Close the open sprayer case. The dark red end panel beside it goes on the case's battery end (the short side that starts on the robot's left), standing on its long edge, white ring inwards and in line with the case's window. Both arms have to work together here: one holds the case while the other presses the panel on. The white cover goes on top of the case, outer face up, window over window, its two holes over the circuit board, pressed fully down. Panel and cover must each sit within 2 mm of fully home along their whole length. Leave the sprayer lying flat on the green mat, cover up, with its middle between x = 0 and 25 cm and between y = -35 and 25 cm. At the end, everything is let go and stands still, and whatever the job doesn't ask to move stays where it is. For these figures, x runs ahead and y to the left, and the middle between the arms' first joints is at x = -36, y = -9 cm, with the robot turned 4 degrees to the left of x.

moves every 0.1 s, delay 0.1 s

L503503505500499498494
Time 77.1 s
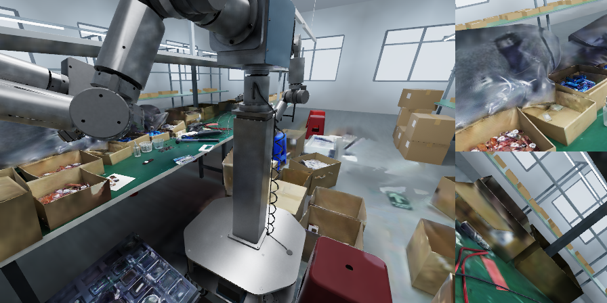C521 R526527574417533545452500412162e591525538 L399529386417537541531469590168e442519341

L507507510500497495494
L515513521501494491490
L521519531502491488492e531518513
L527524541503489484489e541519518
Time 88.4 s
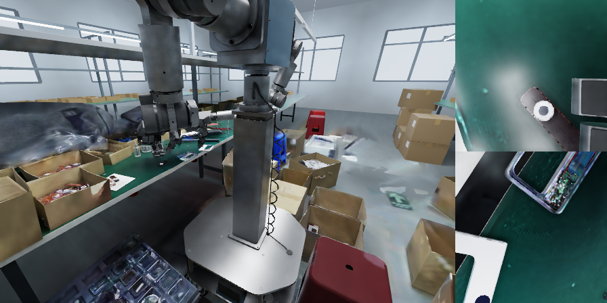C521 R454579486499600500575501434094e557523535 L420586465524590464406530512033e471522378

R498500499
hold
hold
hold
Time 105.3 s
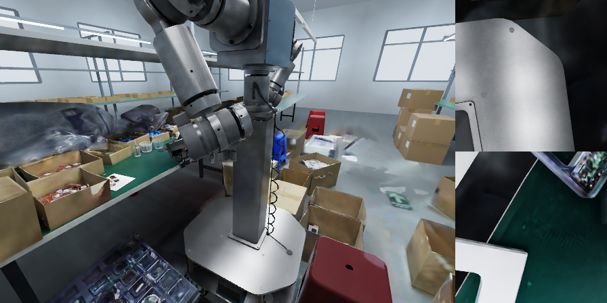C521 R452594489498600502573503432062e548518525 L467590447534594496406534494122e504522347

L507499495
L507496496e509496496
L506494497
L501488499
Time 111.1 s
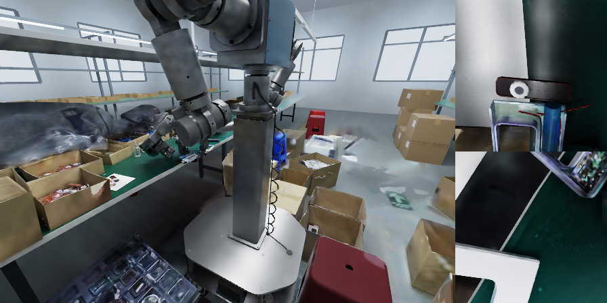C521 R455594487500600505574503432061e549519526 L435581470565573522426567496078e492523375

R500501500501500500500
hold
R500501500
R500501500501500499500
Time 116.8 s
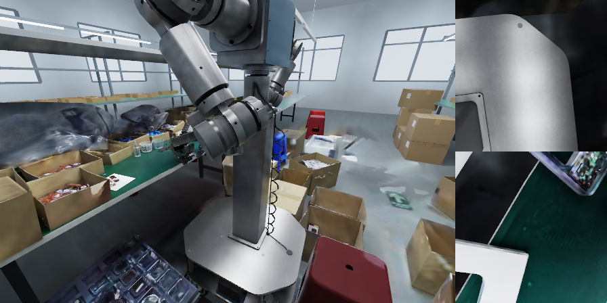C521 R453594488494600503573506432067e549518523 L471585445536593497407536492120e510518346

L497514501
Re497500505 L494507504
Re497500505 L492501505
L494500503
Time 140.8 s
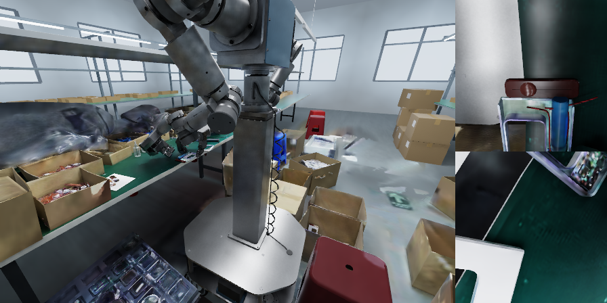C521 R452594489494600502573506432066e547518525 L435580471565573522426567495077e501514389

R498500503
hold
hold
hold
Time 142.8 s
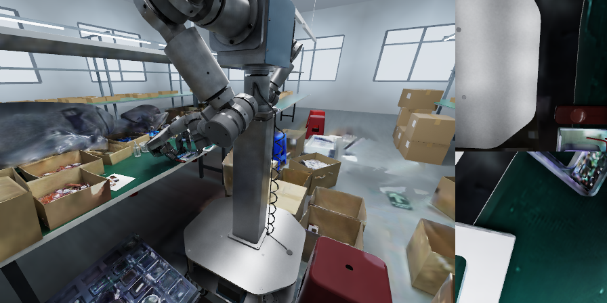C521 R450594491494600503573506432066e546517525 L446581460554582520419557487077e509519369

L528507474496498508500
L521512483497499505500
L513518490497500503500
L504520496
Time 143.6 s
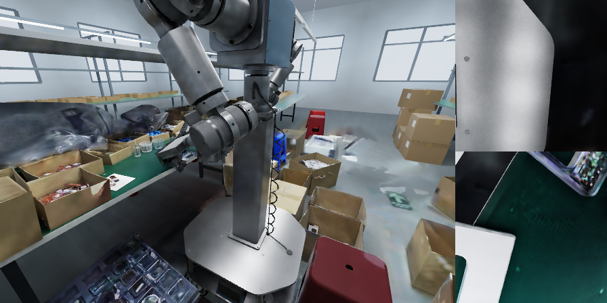C521 R450594491494600503573506432066e546517525 L456593451544588516413547482077e506521355

L502500506
L502500505
L502500504
L502500504
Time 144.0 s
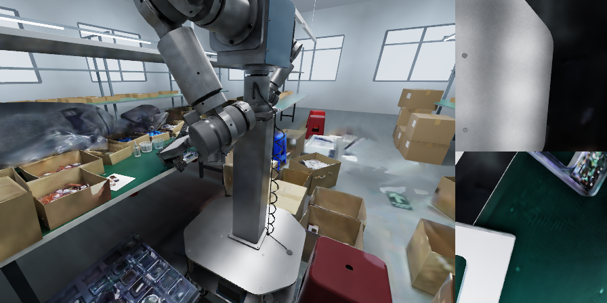C521 R450594491494600503573506432066e546517525 L457593454544588515413547482077e505522358

L501500503
hold
hold
hold
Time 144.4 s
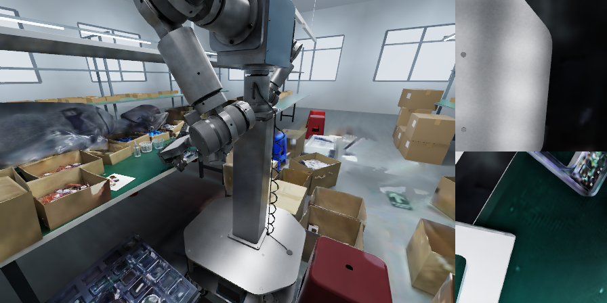C521 R450594491494600503573506432066e546517525 L457593454544589515413546481077e505521358

hold
L500498501
L500496500
L501496500
L501496500
L500497500
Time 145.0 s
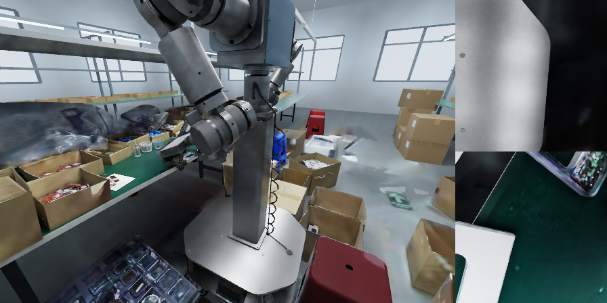C521 R450594491494600503573506432066e546517525 L457592455543589515413545481077e506521359

L500497501
L500498501
hold
hold
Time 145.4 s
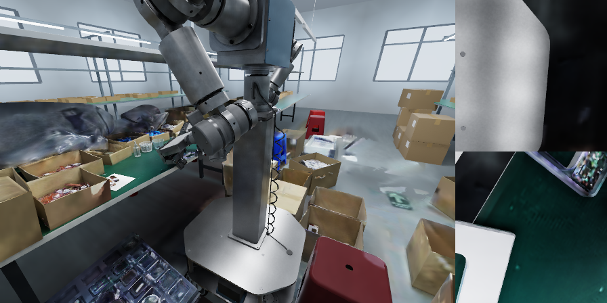C521 R450594491494600503573506432066e546517525 L457591455543589515413546481077e507521359

hold
L501498500
L500497500
L501497501
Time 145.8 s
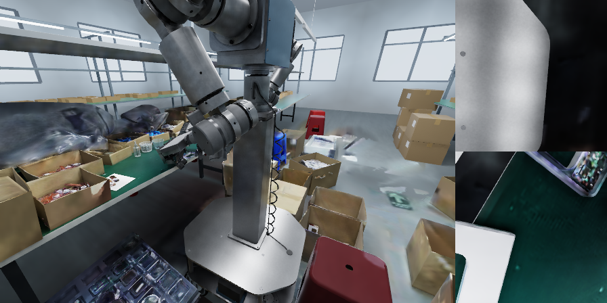C521 R450594491494600503573506432066e546517525 L457590455543589515413546481077e507521359

L501497501
L501498501
L501498502
hold
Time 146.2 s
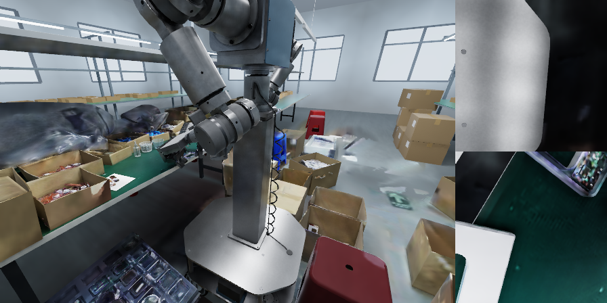C521 R450594491494600503573506432066e546517525 L457589456543589516413546481077e508520359

hold
hold
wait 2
L500500501
L500500502
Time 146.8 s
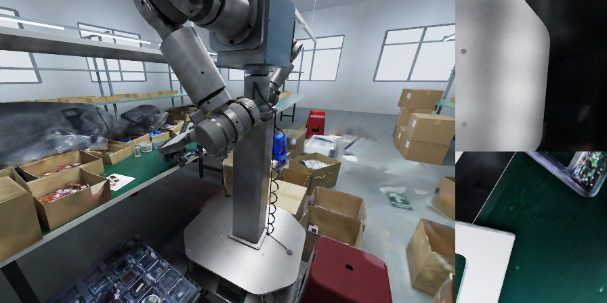C521 R450594491494600503573506432066e546517525 L457589456543589516413546481077e508520359

L501500503
L501500502
hold
hold
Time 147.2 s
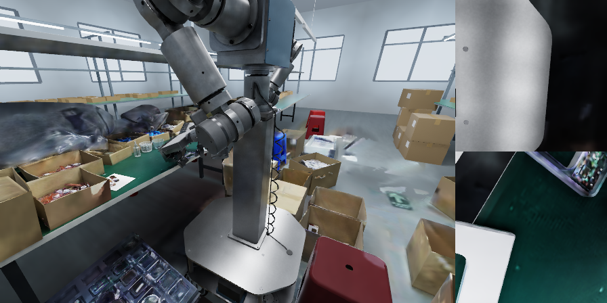C521 R450594491494600503573506432066e546517525 L458589457544588515413546482077e508520360

hold
hold
L500500502
L500500502
L500500502
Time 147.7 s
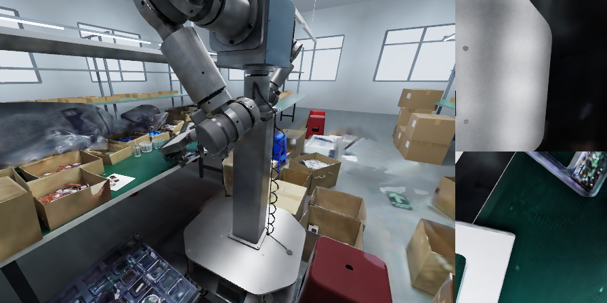C521 R450594491494600503573506432066e546517525 L458589457544588515413547482077e508520360

hold
hold
hold
hold
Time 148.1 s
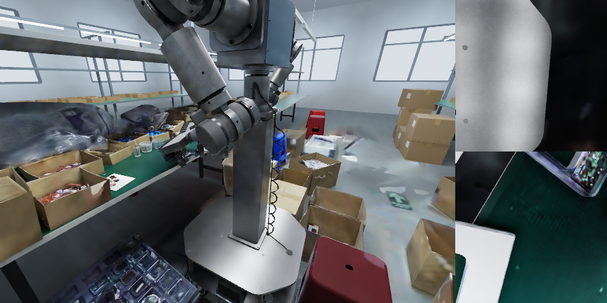C521 R450594491494600503573506432066e546517526 L458589458544588515413547482077e508520361

R501499502
R502500504 L500501501
R503500504 L500501502
R503500506 L500500503
R503500507 L499500504
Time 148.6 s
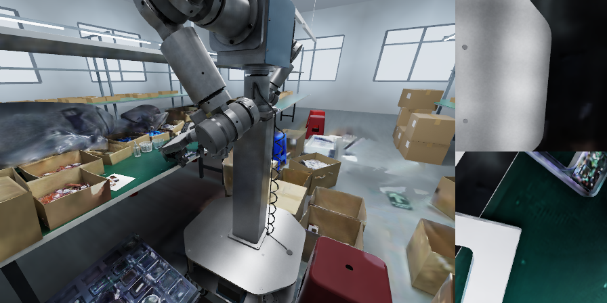C521 R451594493495600502573506432066e546518529 L458589458544588515413547482077e508520361

R503500507 L500501504
R503501507 L500500504
R503501507 L501500504
R503500507 L501500503
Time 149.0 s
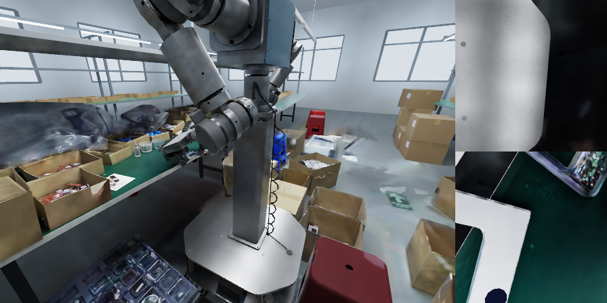C521 R453594495495600502573505432066e547518533 L458589460544588516413547482077e508520363

R503500507 L500500503
R502500504 L498496502
L497493500
L488491505502501497500e495502502
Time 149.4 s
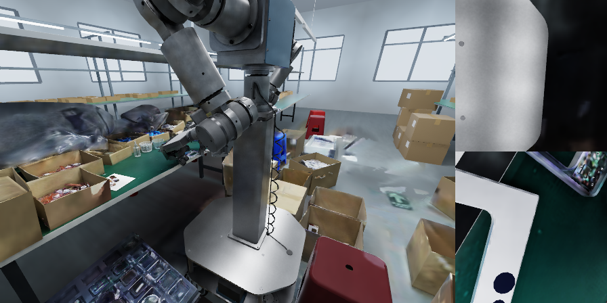C521 R454594498495600502573506432066e547519536 L458588461544589515413546482077e507520364

L481490512504502494500e491503508
L472489521505502492500
L466490525505503490500
L465491526506503490500
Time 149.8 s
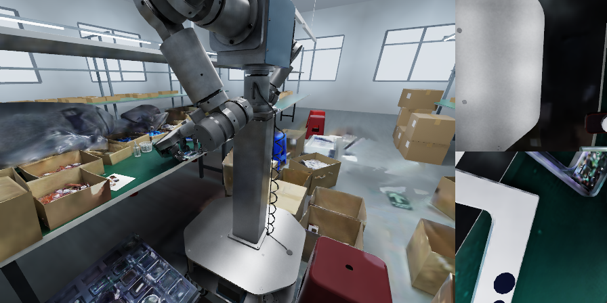C521 R454594498495600502573506432066e547519536 L449585467554583517418556488076e504520370

L467491525506502490500
L476494517504502493500
L484495511503500495500
L493497506
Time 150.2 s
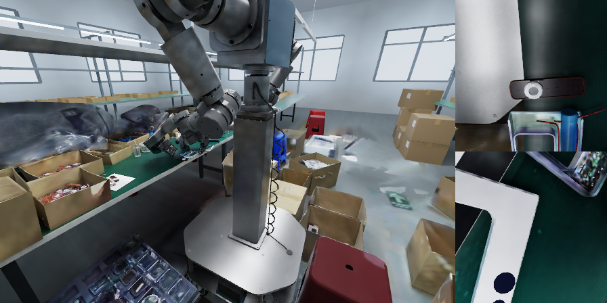C521 R454594498495600502573506432066e547519536 L437581476563574521425566496077e499516386

L498501500
hold
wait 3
L502500499497499502500
L503501498494498505500
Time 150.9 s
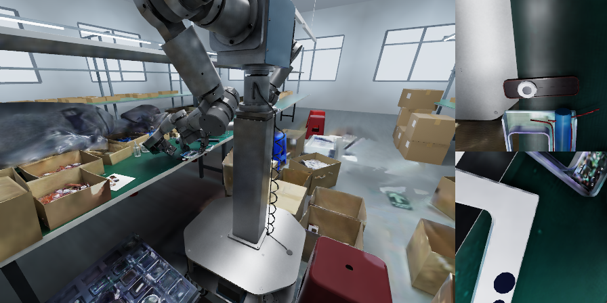C521 R454594498495600502573506432066e547519536 L436581477564574521425566495077e499515389

L506503495488497511500
L510503494483497516500
L512505494480497517500
L511507495478497517500
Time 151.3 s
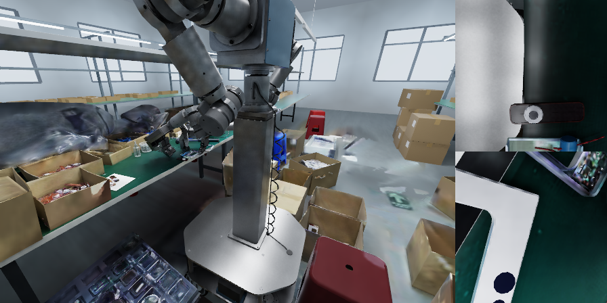C521 R454594498495600502573506432066e547519536 L438583473548587507415548478077e501514388

L509512499483499512500
L503515502488500508500
L506512501493501504500
L507507499
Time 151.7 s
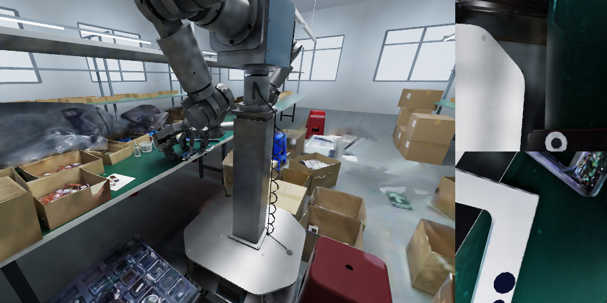C521 R454594498495600502573506432066e547519536 L441588473534593486410528467077e494513392

L509503497
L511501495
L510500495
L508500496e498504494
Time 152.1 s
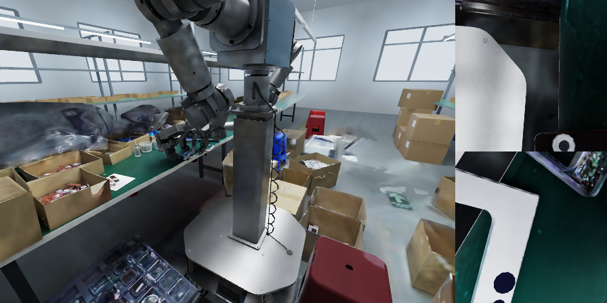C521 R454594498495600502573506432066e547519536 L445589471532594486409526467077e494513392

L503498498501500499500e496505494
L498494500
L495490499506500497500
L492486499510501494500
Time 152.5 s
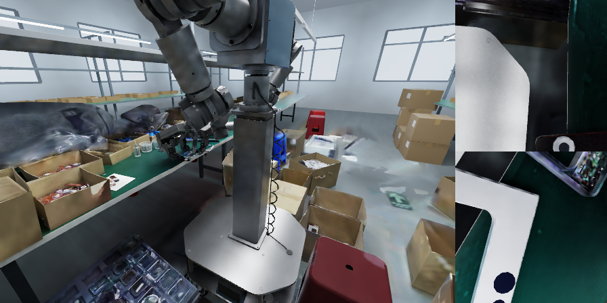C521 R454594498495600502573506432066e547519536 L446587471534593488410529468077e494515388

L489488502516502488500
L485490506521503483500
L485494505520503483500e485513480
L484495505519502483500e481511486
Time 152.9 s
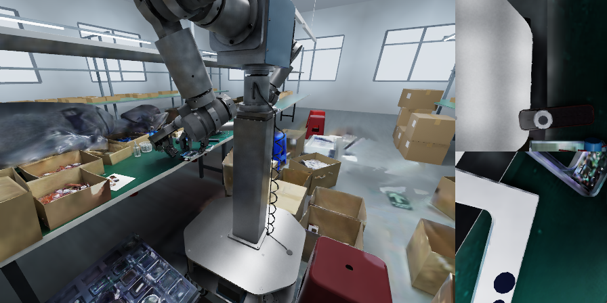C521 R454594498495600502573506432066e547519536 L441582473552585509417553482077e495520379

L489495505514503488500
L493498502508501493500
L497499502504500497500
hold
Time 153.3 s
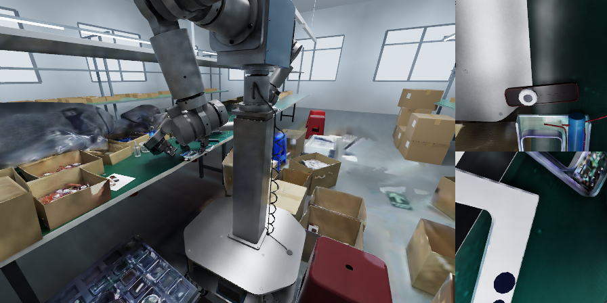C521 R454594498495600502573506432066e547519536 L438580474565573522426567496077e490523376

hold
hold
hold
R501500497500499499500
R502500495
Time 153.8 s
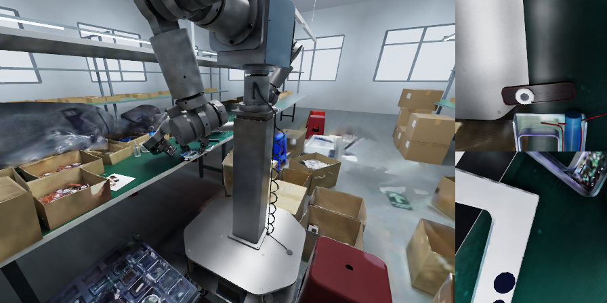C521 R454594497495600502573505432066e547519536 L437580475565573522426567496077e490523376

R502500495500499500500
R502500494
R501500494500499500500
R500500494
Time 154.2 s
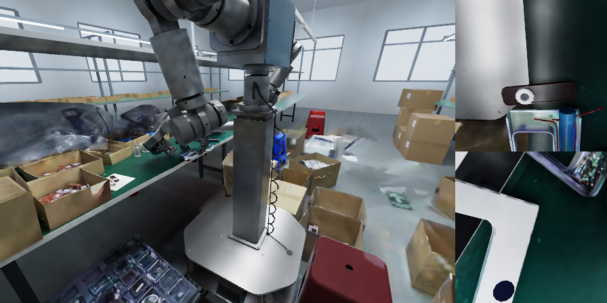C521 R454594496495600503574506433066e547519536 L437580475565573522426567496077e490523376

R499500498
hold
hold
hold
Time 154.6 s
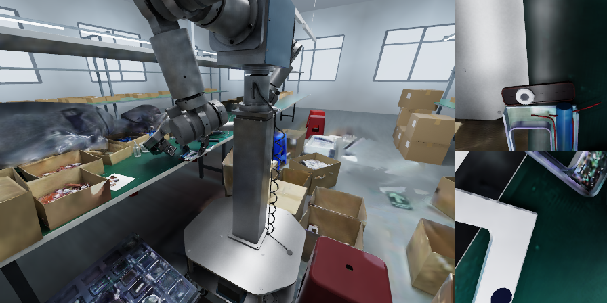C521 R454594495495600503574506433066e547519535 L437580475565573522426567496077e490523376

R500500498
R500500498
R500500498
hold
hold
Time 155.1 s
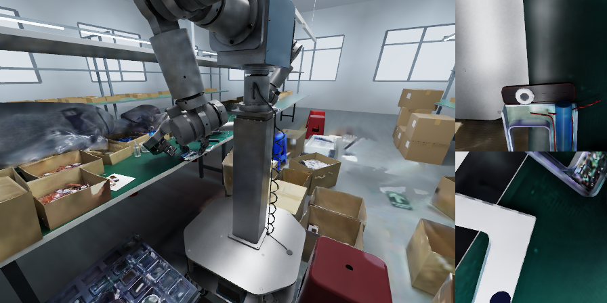C521 R454594494495600503574506433066e547519535 L437580475565573522426567496077e490523376

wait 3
L505500496499499502500
L510500492498498503500
L521502483497497506495
L530502476496496508495
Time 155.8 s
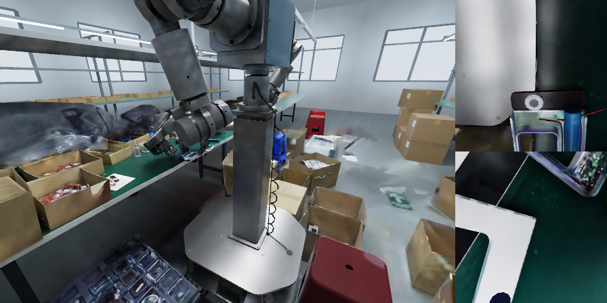C521 R454594494495600503574506434066e547519535 L440580472562575523424564493076e494523373

L535504471494497510493
L537505469493496510495
L533507475494497508500
L529509480496497507500
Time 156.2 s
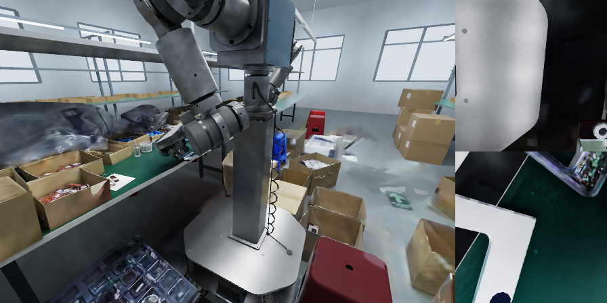C521 R454594494495600503574506434066e547519535 L454582460549585520417552483068e503522360

L518516487497498505506
L508521494498499502506
L502521500
L497518504
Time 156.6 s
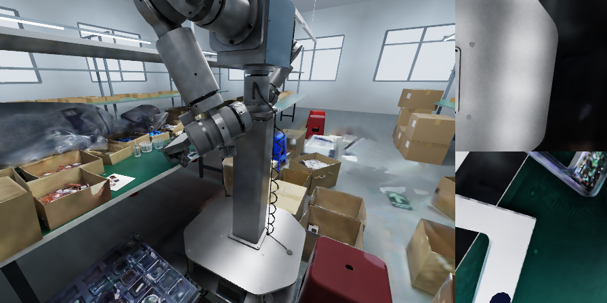C521 R454594494495600503574506434066e547519535 L461589455544588518414547478074e503522357

L495512506
L496507506
L498502506
L500500504
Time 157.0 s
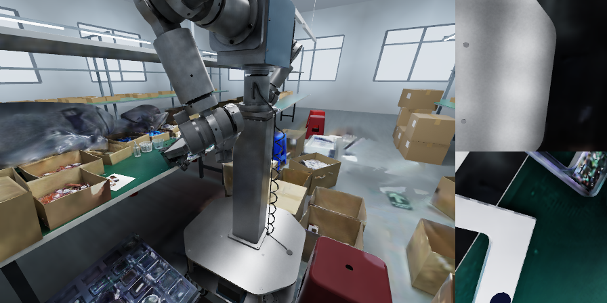C521 R454594494495600503574506434066e547519535 L460594457544588517414547478074e500523360

L501500503
L501500503
L501500502
hold
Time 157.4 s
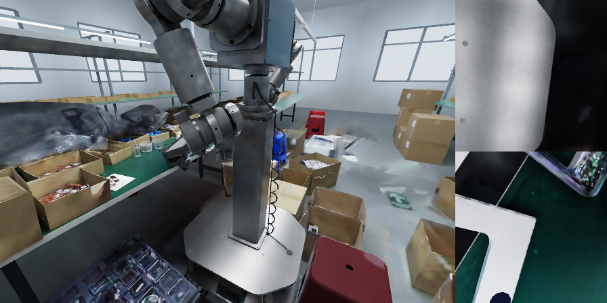C521 R454594494495600503574506433066e547519535 L460594459543589517414546478074e500523362

hold
hold
L500498501
L500496501
L500496500
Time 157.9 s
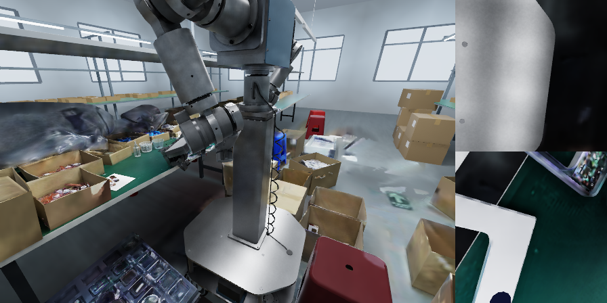C521 R454594494495600503574506433066e547519535 L460594459543589517414546478074e500523362

L500495500
L500495500
L500496500
L501496500
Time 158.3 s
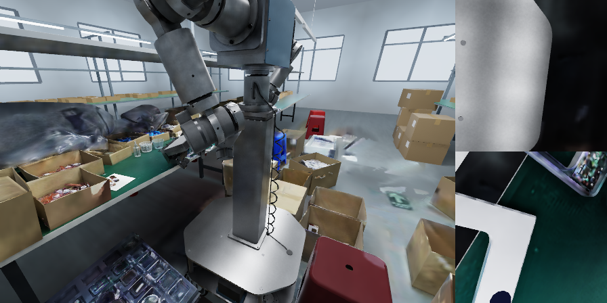C521 R454594494495600503574506433066e547519535 L459591459543589517414546478074e501523362

L501496501
L500496501
L500496501
L501496501
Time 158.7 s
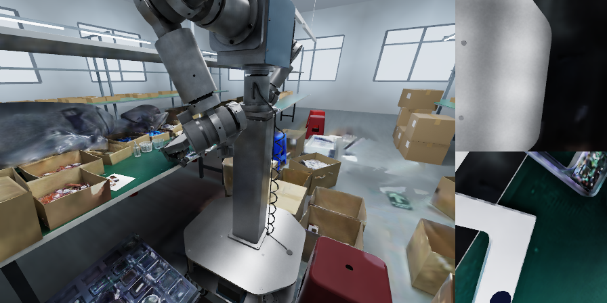C521 R454594494495600503574506433066e547519535 L459590459543589517414546478074e502522362

L501496500
hold
hold
hold
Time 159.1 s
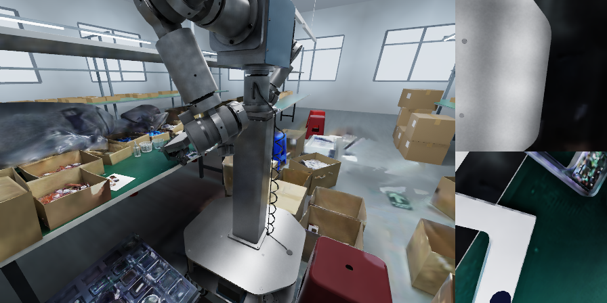C521 R454594494495600503574506433066e547519535 L459588459543589518414546478074e502522362

hold
L500502501
L501503501
L501502502
L500501503
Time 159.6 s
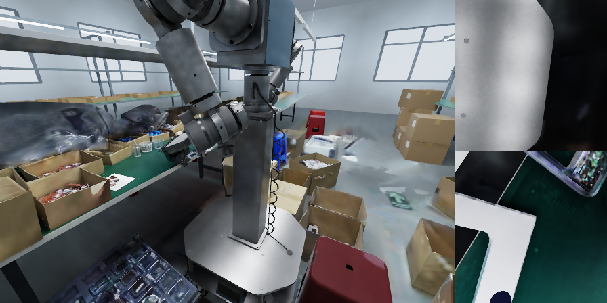C521 R454594494495600503574506433066e547519535 L460589460543588517414546478074e502522362

L500501503
L501500503
hold
hold
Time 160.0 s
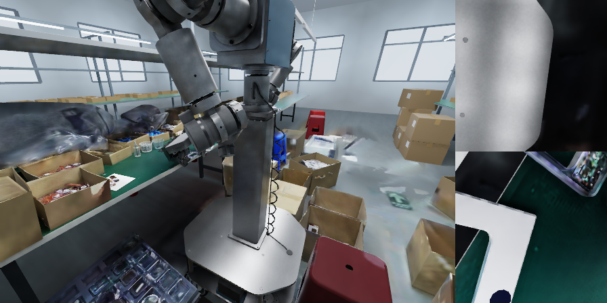C521 R454594494495600503574506433066e547519535 L460590460543589517414546477074e502522363

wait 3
L500500502
L501500503
L501500503
hold
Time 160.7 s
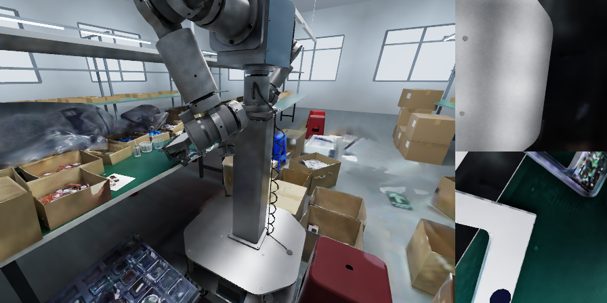C521 R454594494495600503574506433066e547519535 L460590461543589517414546477074e502522364

hold
hold
hold
L498500500499500501500
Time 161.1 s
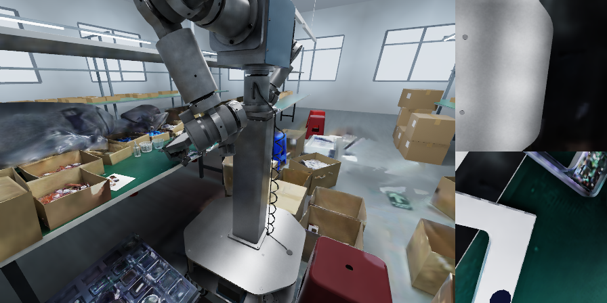C521 R454594494495600503574506433066e547519535 L461590462543589517414546477074e502522364

L497499501497500501500
L496499502497500501500
L496499503497500501500
L496499503497500501500
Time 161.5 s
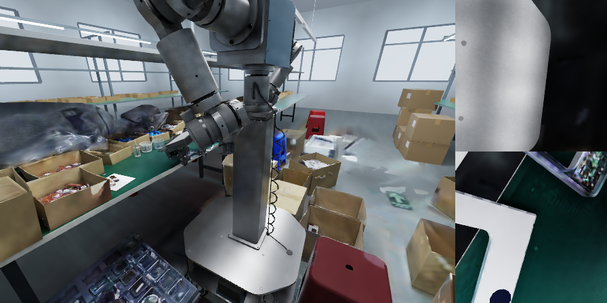C521 R454594494495600503574506433066e547519535 L460589462542590513413544476074e502521366

L496498504498500501500
L497499503
L498499503499500500500
L498499503
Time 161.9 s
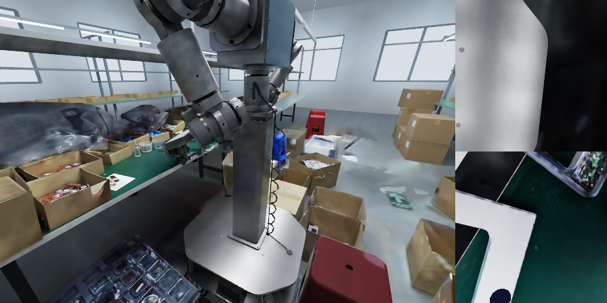C521 R454594495495600503574506433066e547519535 L458589463541591510413542475074e502521369

L499500503
hold
hold
hold
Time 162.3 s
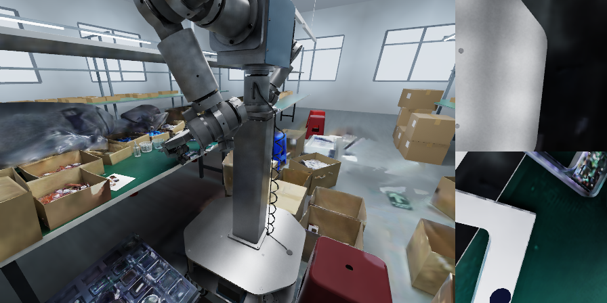C521 R454594495495600504574506433066e547519535 L458589464541591510413542474074e502520370

hold
L500500501
L500499502
L500499503
L500500503
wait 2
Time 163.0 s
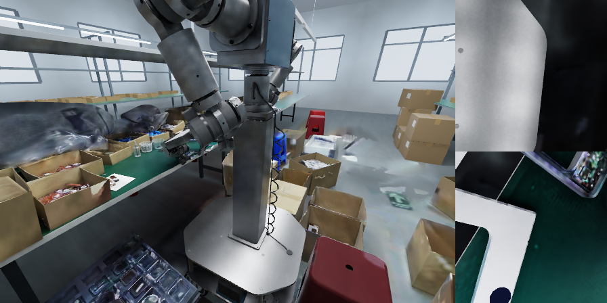C521 R454594495495600504574506433066e547519535 L458589465540591509413542474073e502520371

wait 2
L499500498
L498500495
L498500493
L497499492
